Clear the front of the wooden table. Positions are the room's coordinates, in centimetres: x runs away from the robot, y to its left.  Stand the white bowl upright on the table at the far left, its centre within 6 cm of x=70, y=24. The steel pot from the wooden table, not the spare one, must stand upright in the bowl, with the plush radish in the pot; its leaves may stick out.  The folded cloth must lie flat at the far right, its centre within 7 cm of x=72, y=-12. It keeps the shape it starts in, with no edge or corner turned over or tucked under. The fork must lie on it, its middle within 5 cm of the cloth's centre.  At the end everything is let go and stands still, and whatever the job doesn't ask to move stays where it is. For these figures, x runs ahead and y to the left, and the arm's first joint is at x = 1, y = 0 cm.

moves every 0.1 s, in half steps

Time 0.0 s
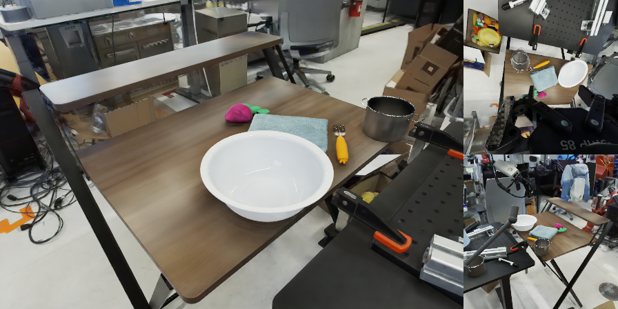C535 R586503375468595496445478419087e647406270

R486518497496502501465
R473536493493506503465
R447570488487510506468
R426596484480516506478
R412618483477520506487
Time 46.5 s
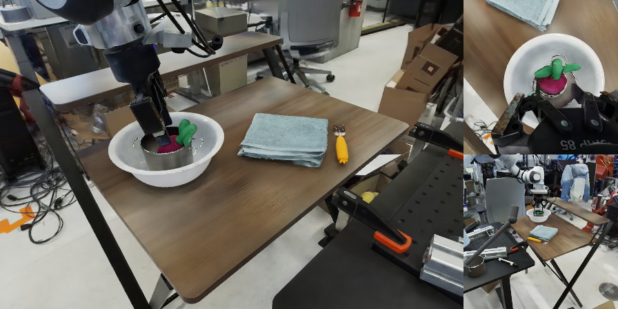C535 R468571369520598503513501401064e547453310

R508388512493512505500
R554404535491520506481
R598434554488524508481
R636472567486528508483
R651496572486528510494
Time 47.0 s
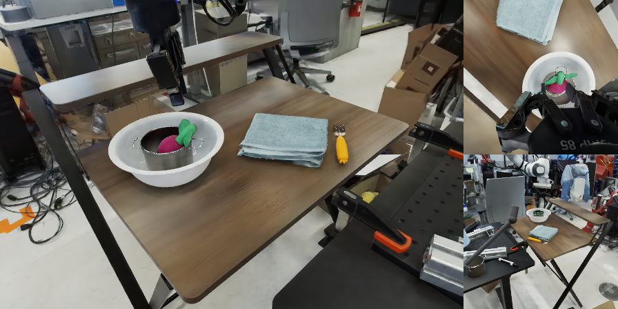C535 R478558378514599496501496400045e555442314

R651508572488526510500
R648508567488526512500
R642504566489524512500
R638502565489524512500
R635502569489524514500
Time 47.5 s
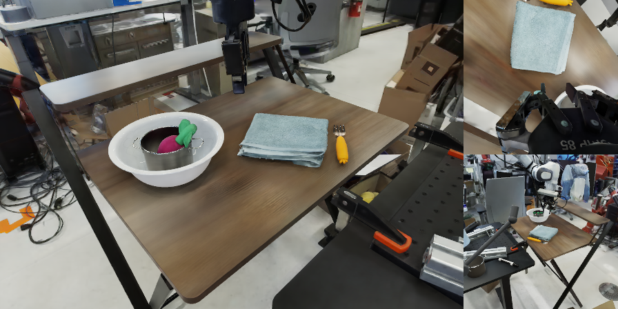C535 R505560393507599487486488402046e565433322

R633502571491526515500
R627510571491526515500
R621518570491524513500
R595522557494520511500
R571526546494516509500
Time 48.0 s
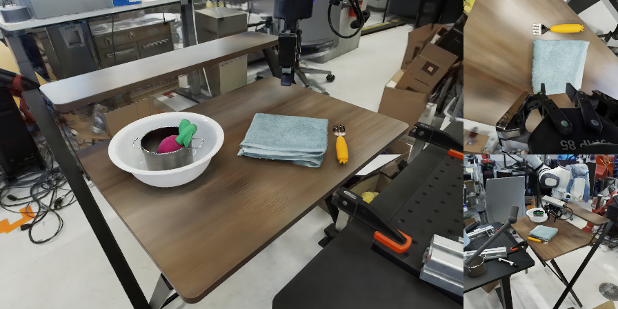C535 R529564405497598480472480406046e574430330

R535518527497510506500
R509512516
R492508511
R486506510
R489506512
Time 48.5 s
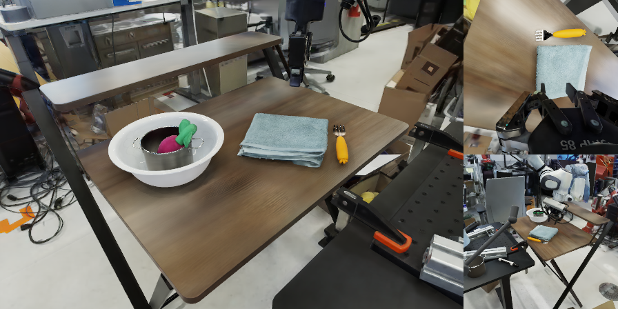C535 R532565406494598479470478407046e576430332

R493506513
R497506514
R497506514
R498504512
R498502510
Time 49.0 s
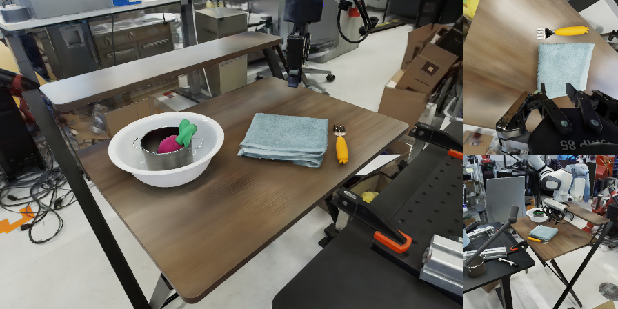C535 R532565407494598480469479407046e575431332

R501500504
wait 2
R501496496
R501496496
R501498496
R501498496
R501498496
R501498496
hold
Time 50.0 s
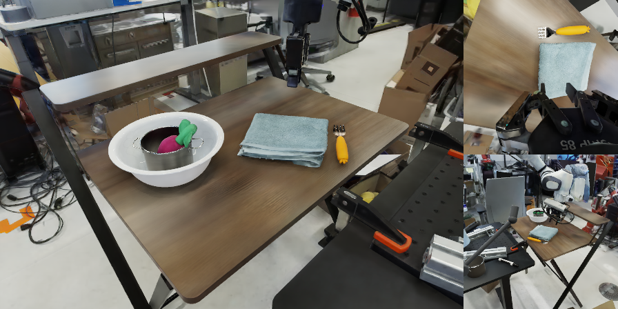C535 R532566408494598480469479407046e575432333

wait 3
R502518500
R504540503500498500500
R503572505
R503600507
R500610512
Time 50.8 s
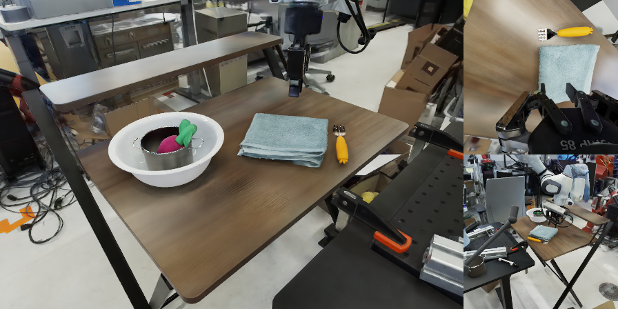C535 R533573406495597478469477408046e573435334

R495608513504496503500
R493586515506496503500
R489564514506496503500
R489538514506498503500
R489520514505498505500
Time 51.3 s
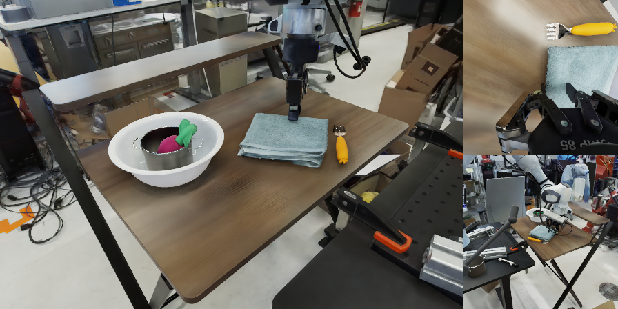C535 R533586407496597478470478407046e570443338

R489510512503498505500
R492508511
R492508509
R495510505
R495510505
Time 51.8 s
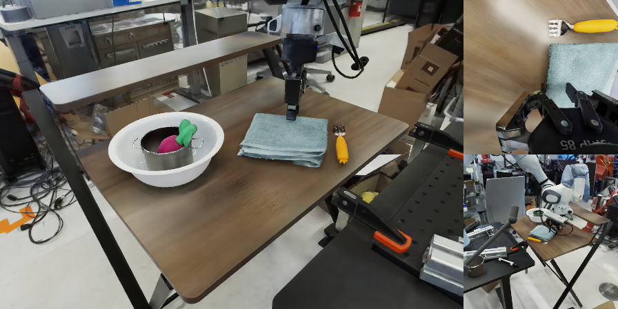C535 R532586408495598478471478407046e571443339

R497510506
R497506504
hold
hold
hold
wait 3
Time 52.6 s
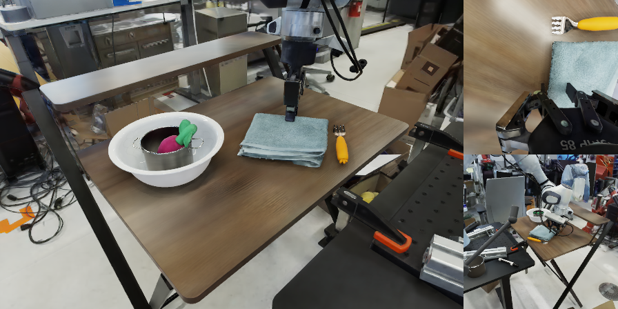C535 R532587408494598479471478407046e571444340

R502498498500500500460
R502498498500500500460
R502498498500500500460
R502498498500500500467
R502498498500500500476
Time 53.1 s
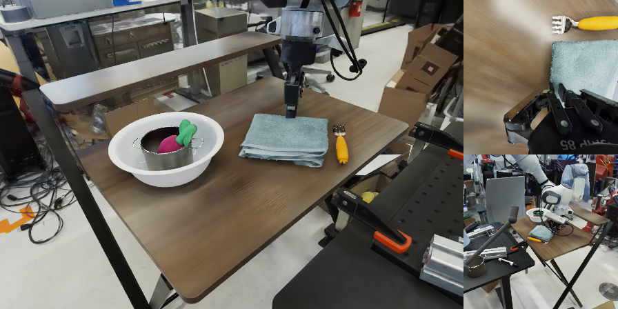C535 R532587409494598480471479407012e571444340

R503500496500500500486
R503500496500500500490
R503500496500500500490
R503500496500500498491
R503500496
R503500496
R503500496
R503500496
R507488507500504498491
R511476518500508500491
R522476545500524500491
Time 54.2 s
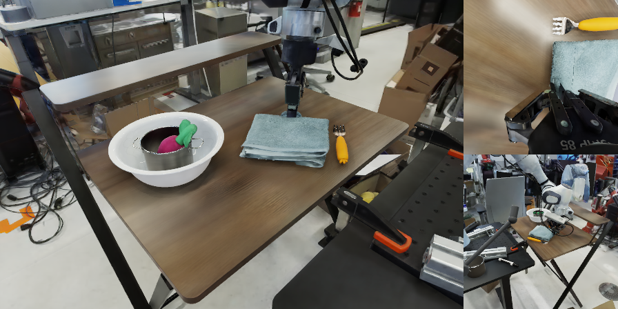C535 R533586409494598480470479407009e571444340

R530478567500540500491
R536482586500550500491
R538488599498554500491
R535494603498556502491
R531502602496556501491
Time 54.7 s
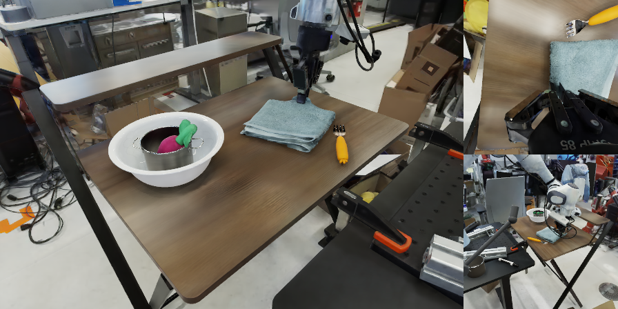C535 R541583423488598484444480419009e575445344

R530508599496556501491
R528510599494556499491
R525514594494556499491
R521518592496554499491
R514522576496546501491
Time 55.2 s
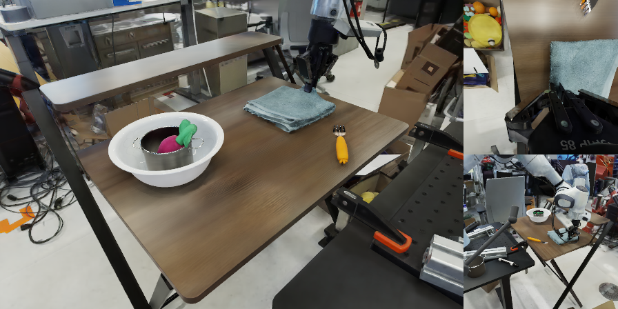C535 R548584439483598489421480443009e578452349

R508524563496538501491
R500518541496526501526
R495512527496514499526
R490506518496508499525
R489504514496504501516
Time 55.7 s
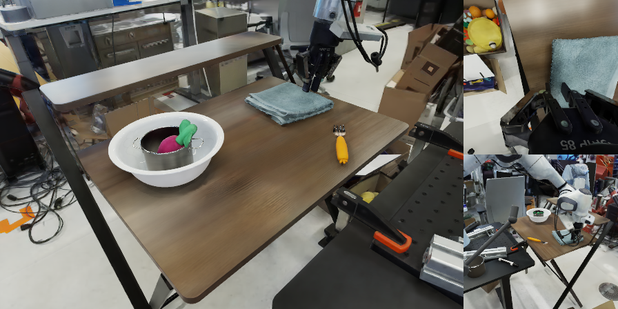C535 R550586444482598491414480453031e579456352

R492504511496504501507
R494504509
R496504509
R498504508
R499502506
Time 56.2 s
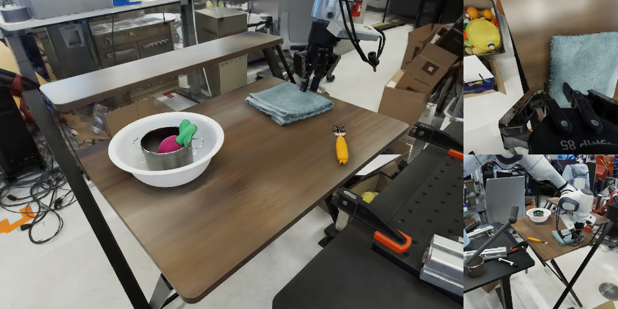C535 R549586445481598490414479454035e579458353

hold
hold
hold
hold
hold
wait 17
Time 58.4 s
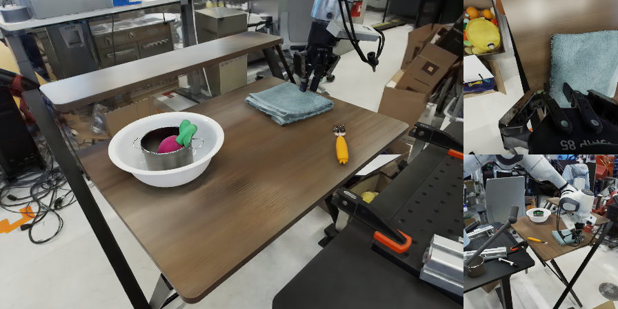C535 R549586446481598490413479455035e579458353

hold
hold
hold
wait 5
R500480502500502498500
R500458502500504498500
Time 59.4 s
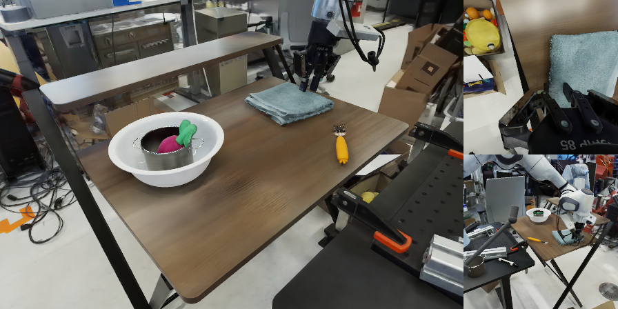C535 R549585446481598490413479455035e579457352

R502426480501512496500
R505402454499520494500
R510416408498530489515
R513438370499540485515
R516464344501544484513
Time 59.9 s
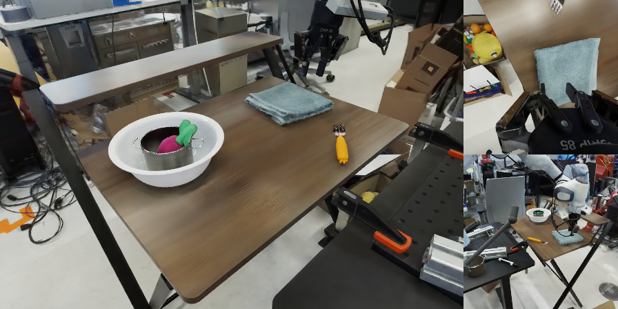C535 R548573436484598492407482468048e577443343

R519480330501548484500
R521484329503548484500
R522482333503550484500
R523478339505550487500
R520474345505550487500
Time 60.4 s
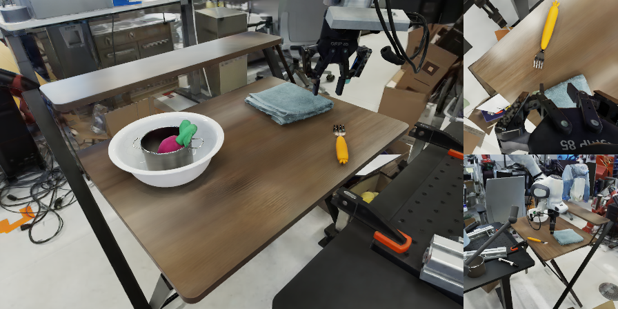C535 R551572406493600496400493497050e573427325

R516472352504550489500
R513472358506548489500
R509474388506540491500
R507474414505530493500
R504476456505518497500
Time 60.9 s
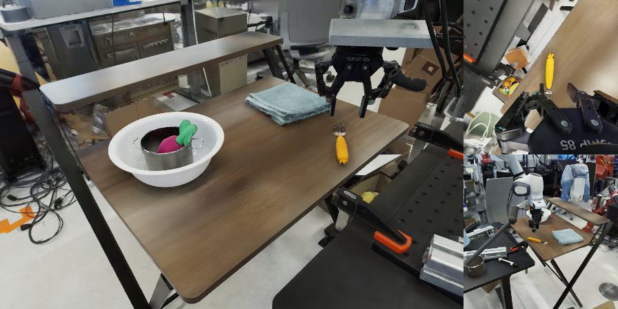C535 R553571380500600497402501522050e574418310

R502478490506510499500
R499480514506506501500
R495482524506504501500
R491484525
R490484522
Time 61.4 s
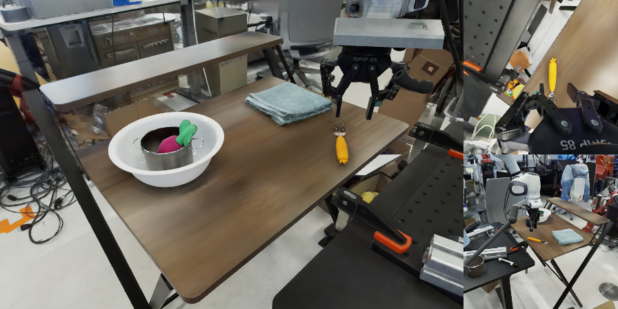C535 R555570378500600498403501526050e575416308

R488488520
R491490515
R492496511
R497498507
R497502506
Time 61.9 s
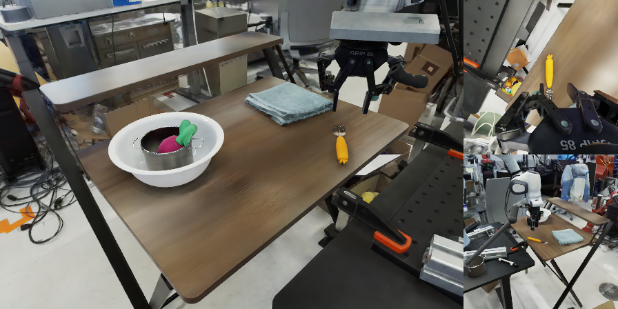C535 R553568380499600500403499526050e576416308

R500504502
R502504502
R502504500
R502504500
R502504500
R502504500
R502504500
R502504500
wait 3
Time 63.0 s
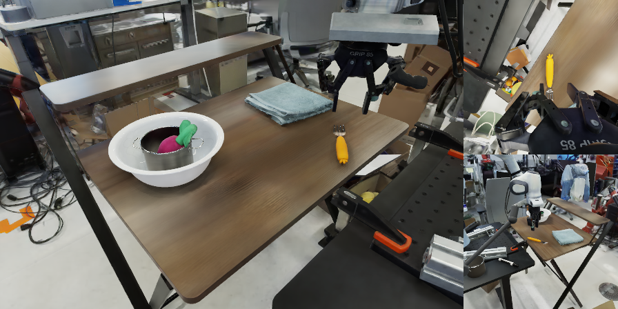C535 R553568380500600500403500526050e576416308

hold
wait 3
R500522498
R500544498498498500500
R500574498
R500598502
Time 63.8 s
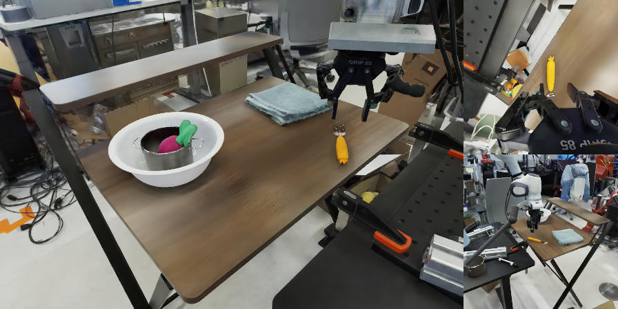C535 R554573379500600498403500526050e574419311

R501602506
R500600510506496499500
R500580510506496499500
R498560512506496501500
R496534511506496501500
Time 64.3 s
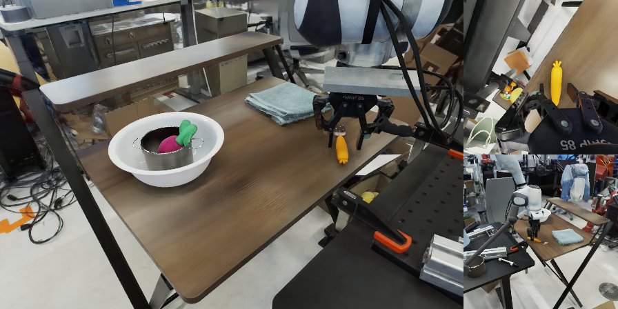C535 R554588379501600497403502525050e566429318

R496516511506498503500
R496504509506498503500
R497500506506498503500
R499500504506498503500
hold
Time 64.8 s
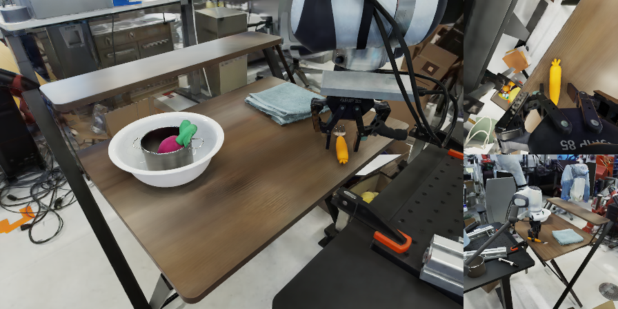C535 R553590380500600498403501525050e566430320

hold
R504500499
R505500497
R505500497
R505500497
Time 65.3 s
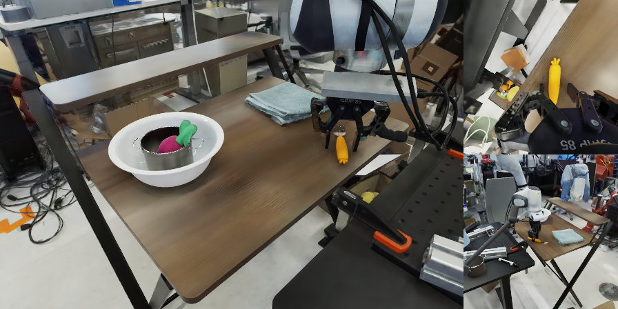C535 R553590380499600500403500524050e566431320

R505500497
hold
hold
hold
hold
hold
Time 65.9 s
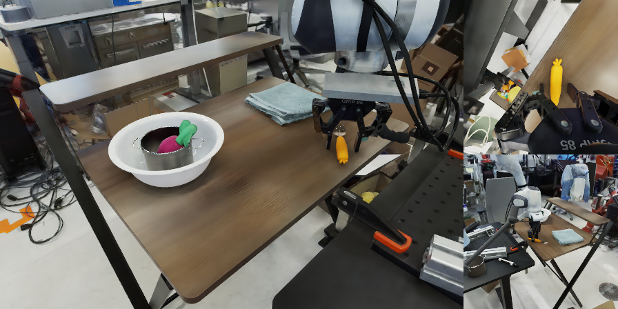C535 R554590380500600500403500524050e566431320

R498498500500500500460
R498498500500500500460
R498498500500500500460
R498498500500500500462
R498498500500500500472
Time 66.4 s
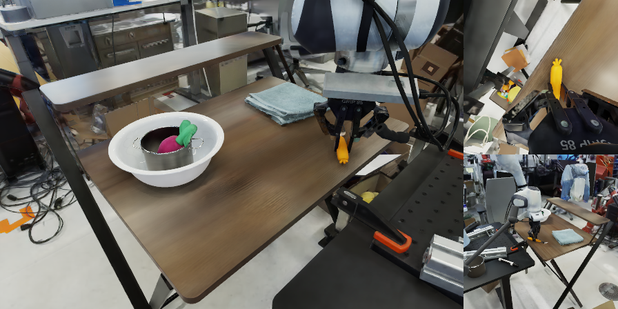C535 R554590380500600500403500524019e566430320

R498498500500500500481
R498498500500500500481
R498498500500500500481
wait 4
R498472500
R500448500
R492412519
R488386532
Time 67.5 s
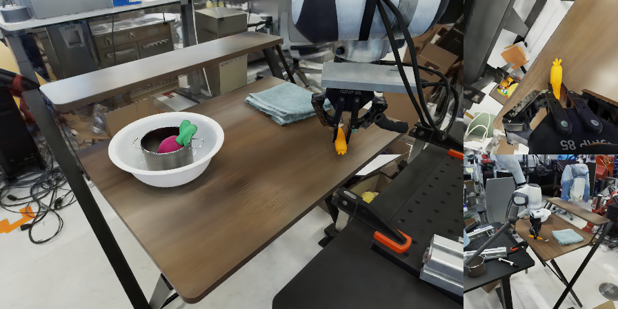C535 R552584383500600502403500523019e567428317

R471404566
R459434594494504501490
R450470621494504499490
R446496642496502497490
R445516656497502493490
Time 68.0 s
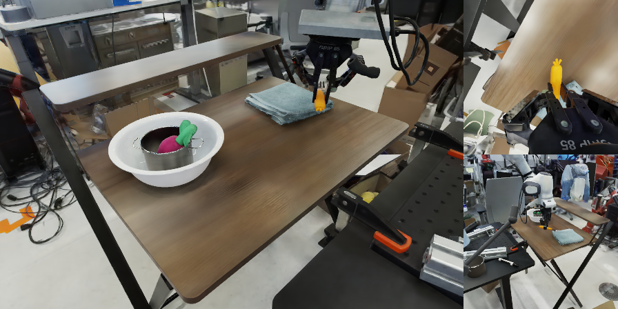C535 R543570400496600501403496524019e569426318

R446528663498502491490
R450544655498502491490
R449554647498500491490
R462570611496500491490
R472580580496500491490
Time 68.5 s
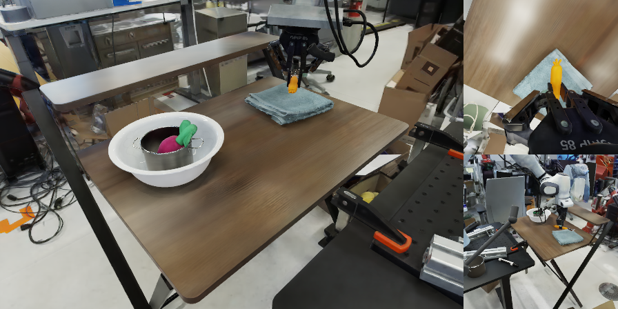C535 R534573423497600501403496524019e564440329

R485578548496500491490
R493570527495500493490
R497554516495500495490
R498540510495502495490
R500528508
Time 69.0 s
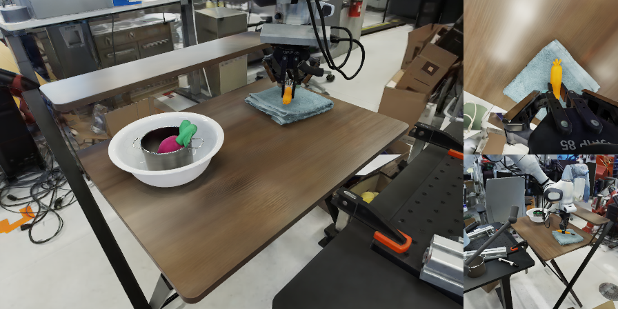C535 R532581427499600501403499524019e562449333

R501524506
R501522504496502497523
R504520503496502497523
R504520503494502497523
R504520503494502497515
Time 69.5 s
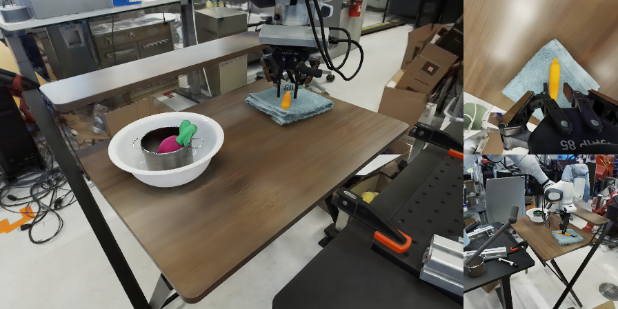C535 R532582428499600501403499524039e561450333

R504520503494502497506
R505518505
R504514503
R502508502
hold
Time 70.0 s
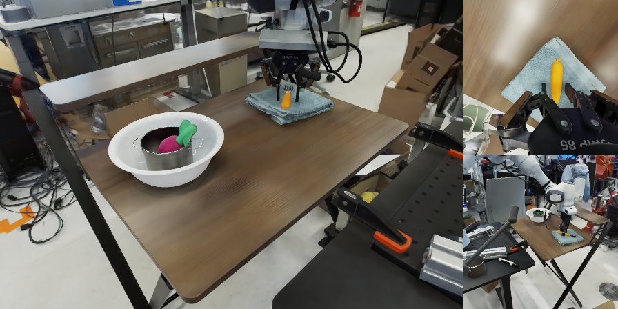C535 R533585428500600499403500525042e562452335

hold
R498496498
R500496498
R502496498
R503496496
R503496496
R503496496
R503496496
R503496496
R503496496
R503496496
R503496496
R503498496
R503498496
R503498496
hold
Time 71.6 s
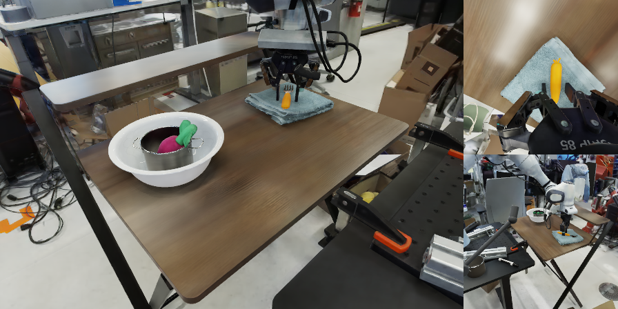C535 R532584428500600499403500525042e562452335

hold
hold
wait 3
R498482500
R498462500
R503426496
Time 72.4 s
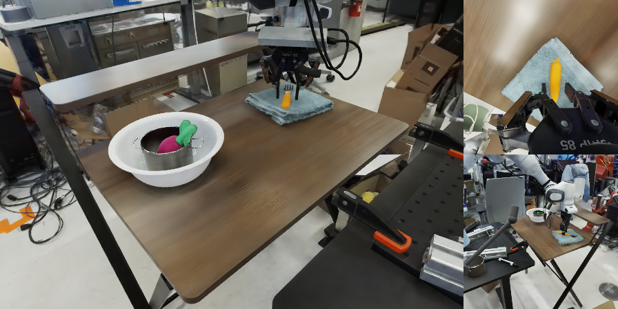C535 R532582428500600499403500524042e562450334

R508396491
R519378477500502500538
R528374463500502500538
R531396457500502502536
R531420455498504502527
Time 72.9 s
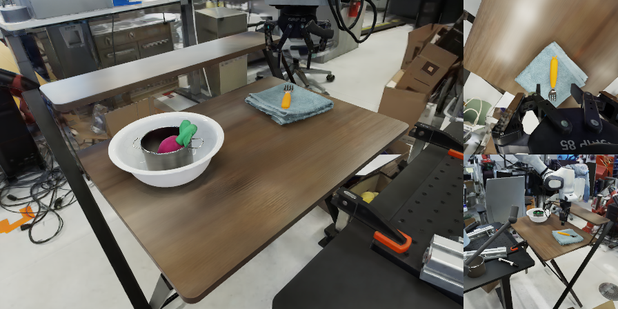C535 R535562426500600500403500523067e566437328

R523452466498504500518
R516476479498502498509
R508492491
R504498499
R501500504
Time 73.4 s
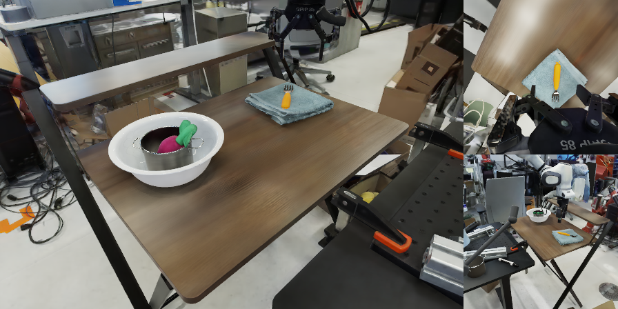C535 R537558422500600499403500523080e569431325

R501498506
R500496508
R501498506
R499500506
R499502504
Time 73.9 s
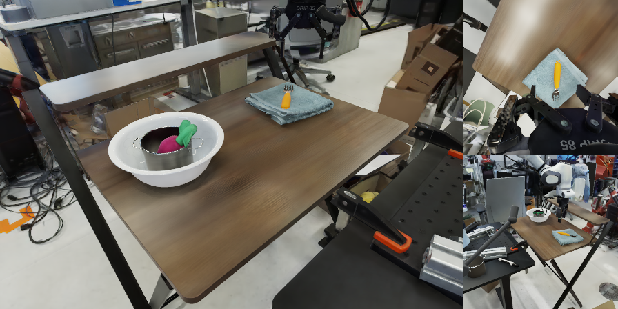C535 R537558422500600499403500524080e568431325

R499502504
R499502504
R499502504
R497502504
R497502504
R497502504
R497502504
R497502504
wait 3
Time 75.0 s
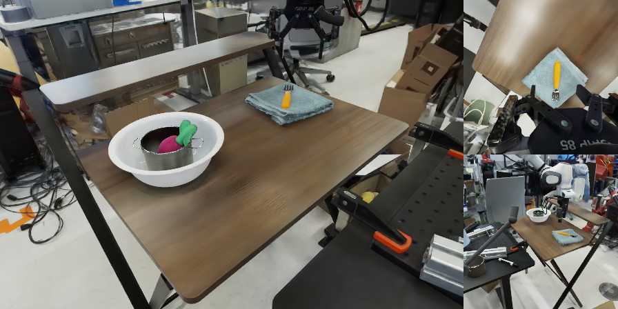C535 R537558422501600499403501524080e568432325

hold
hold
hold
hold
hold
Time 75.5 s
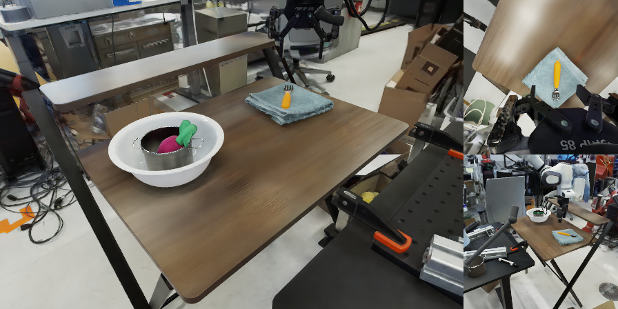C535 R537558423501600499403501524080e568432325

hold
hold
hold
hold
hold
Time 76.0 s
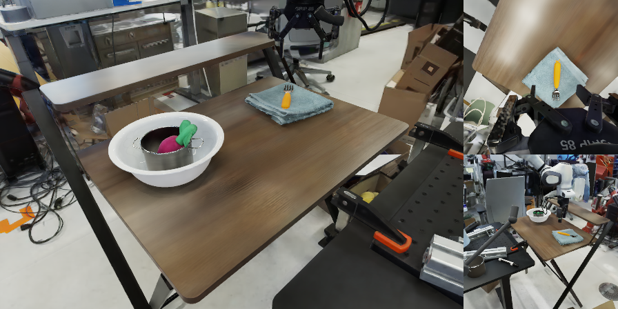C535 R537558423501600499403501524080e568432325

hold
hold
hold
hold
hold
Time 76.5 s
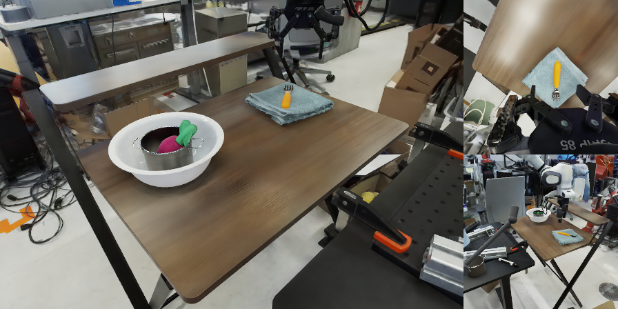C535 R537558423501600499403501524080e568432325

done
